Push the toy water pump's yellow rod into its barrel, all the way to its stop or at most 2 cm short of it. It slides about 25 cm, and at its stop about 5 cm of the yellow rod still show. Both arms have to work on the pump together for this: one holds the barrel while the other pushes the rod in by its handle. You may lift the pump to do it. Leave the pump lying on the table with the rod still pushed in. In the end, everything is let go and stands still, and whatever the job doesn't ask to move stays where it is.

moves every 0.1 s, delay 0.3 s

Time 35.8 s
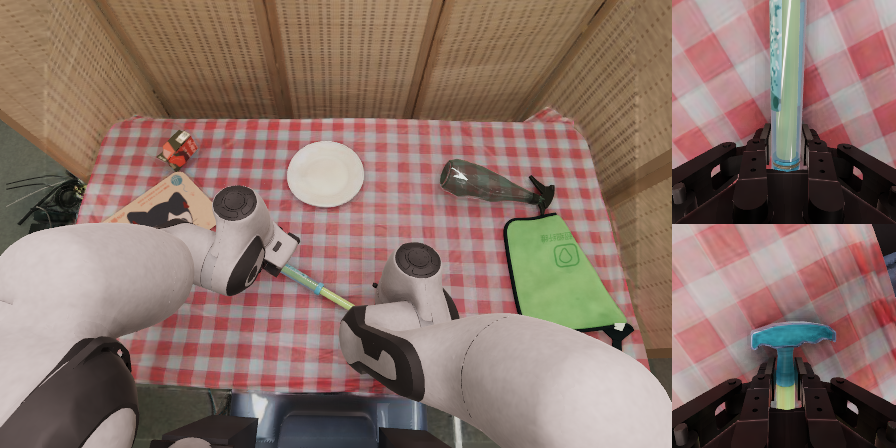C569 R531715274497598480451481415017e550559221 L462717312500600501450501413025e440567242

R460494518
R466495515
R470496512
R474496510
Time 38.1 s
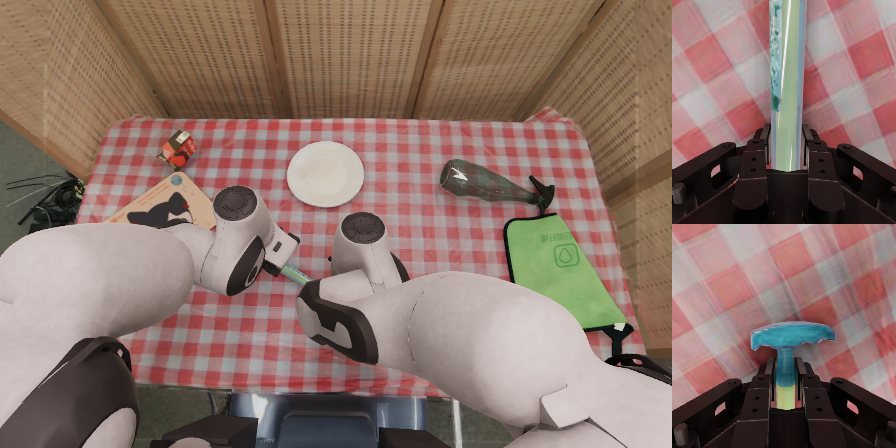C569 R510715286495598480451480415021e545564231 L463717312500600501450500414029e441567242

R494465498499502499510 L493466504
R495442497 L493443504
R495421496 L493421505
R495430494 L493429505501497500500
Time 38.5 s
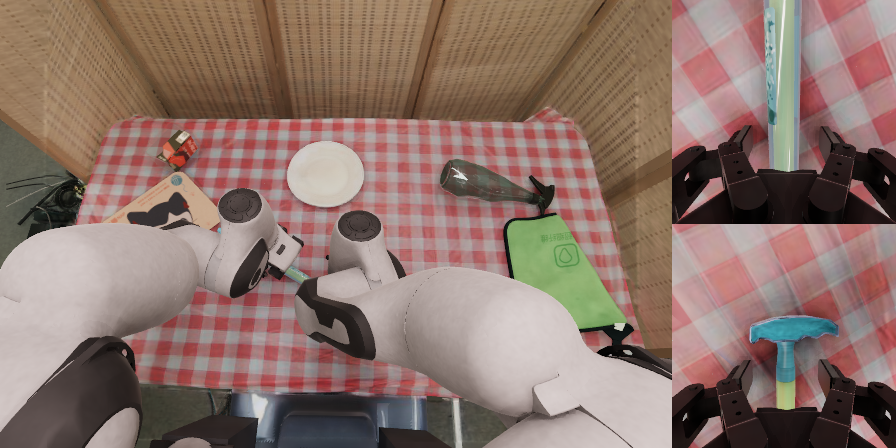C569 R509716286495598479451480415059e545564231 L465718311500600499448500415060e441566242

R496428492 L493427503502497499500
R496430488 L493430500501497498500
R496448487 L493449498500497498500
R495464488 L493465498500496498500
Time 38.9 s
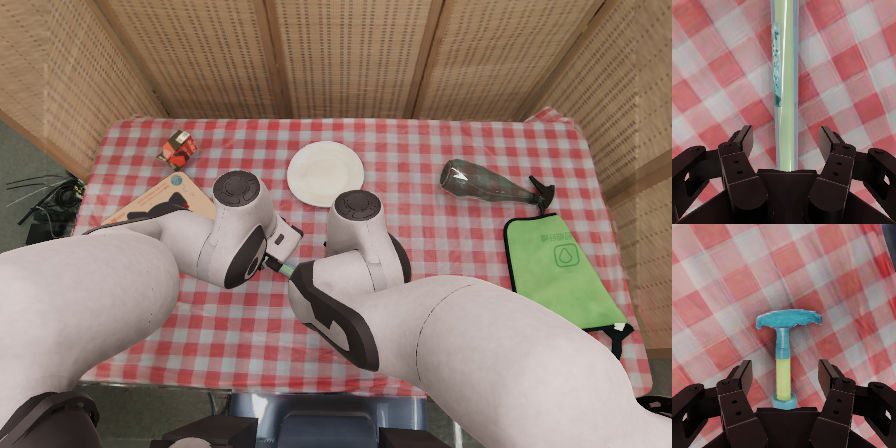C569 R509701289497598479451480415059e545560222 L465704312499600499447499415060e439561233

R494479488 L494479499500496498500
R494488487 L495488498500496497500
R494492487 L495490498499496497500
R495492489 L495490498499497497500
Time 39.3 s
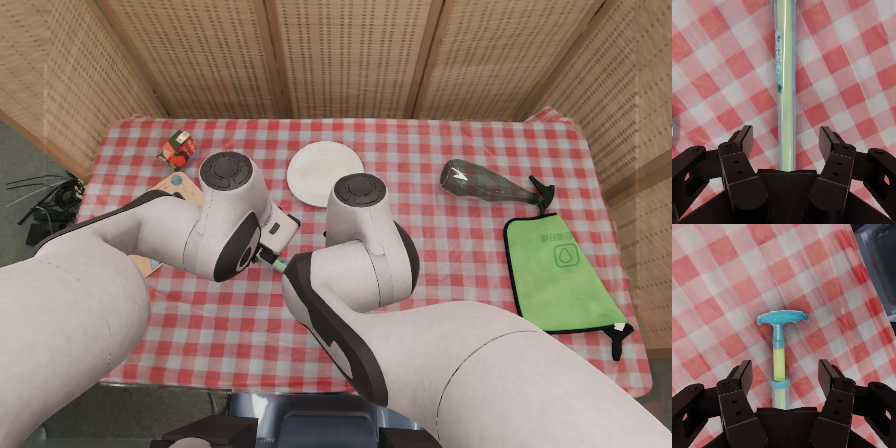C569 R509689289498598480450482415059e546556212 L464691312498600501447499415060e437557223

R498492492 L495490498
R500493495 L497490499
R501495497 L499492499
R500498498 L501495498
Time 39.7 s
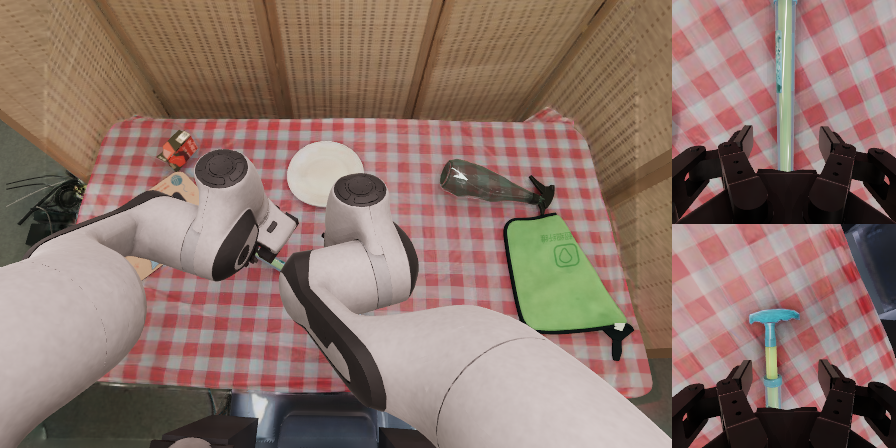C569 R508688287496597478449479416059e546556211 L463691312500600499449499414060e436557223

R500500499 L501499498
R499502500 L500502498
R499502501 L500503498
R499502502 L499502500
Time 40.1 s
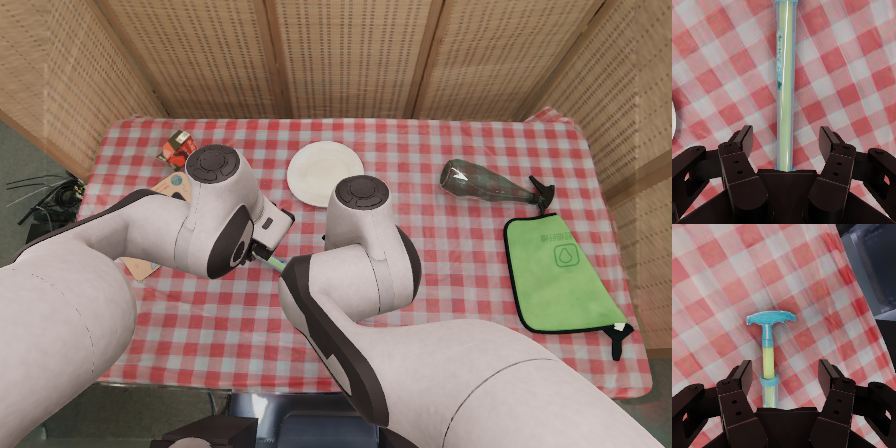C569 R508686286496598479450480416059e546555208 L463688312501600500450500414060e436556221

R499502502 L500501501
R499502502
R499502502 L500501502
R499502502 L500501502
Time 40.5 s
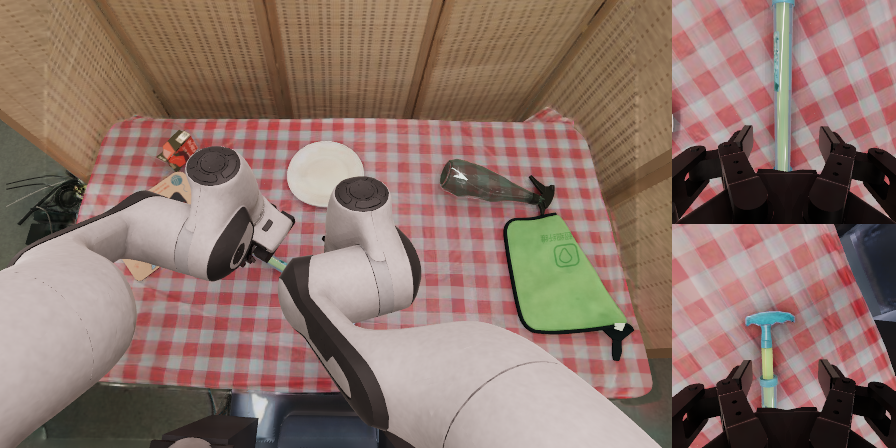C569 R508686285496598479450480416059e546555207 L463688311500600499449500414060e436556220

R499502502 L500501502
R499502502 L500501502
R499502502 L500501502
R499502503 L500501502
R499501503 L500501502
R499500503 L500501502
R499500503
R499500502
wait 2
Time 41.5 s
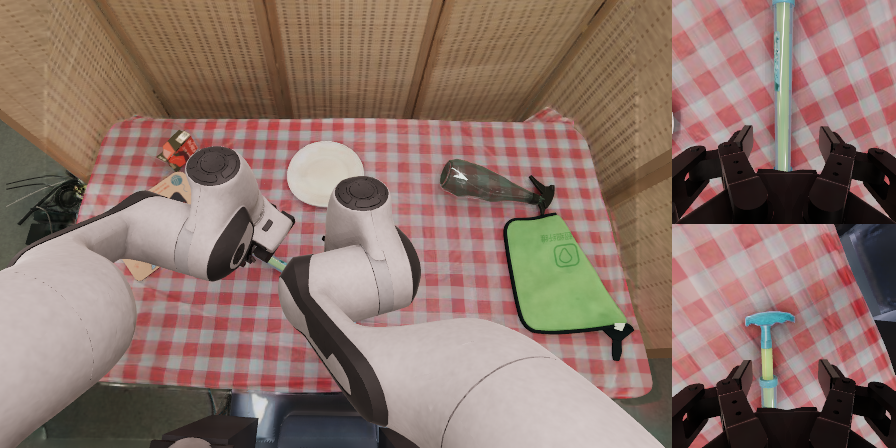C569 R508686285496598478450479416059e546555208 L463688311500600500449500414060e436556220

hold
hold
hold
hold
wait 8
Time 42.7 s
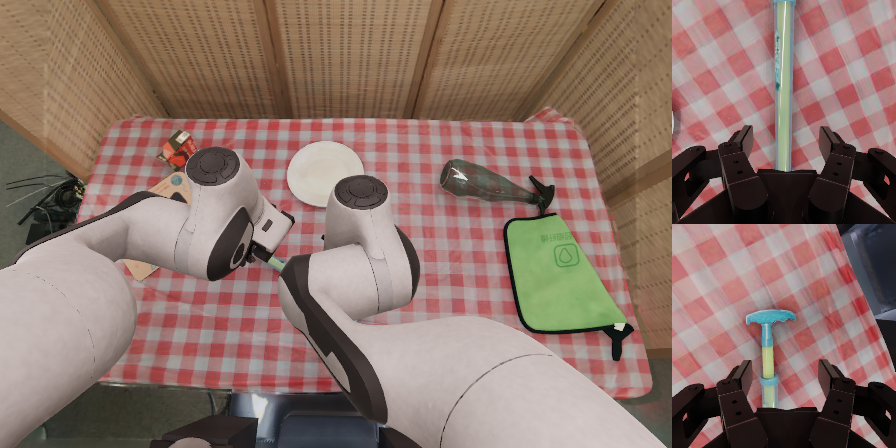C569 R508686286496598479450479416059e546555208 L463689312501600500449500414060e436556221

done
